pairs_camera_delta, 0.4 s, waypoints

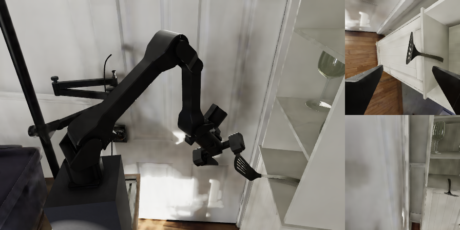R 197 159 792, 63 55 55, 78 -41 -48, 86. Camera 377, 0 -85 -52

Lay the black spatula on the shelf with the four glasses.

position x=+16 y=+8 z=+15 rotation rx=+2.0 ry=+2.3 rz=-3.3 grip=-13
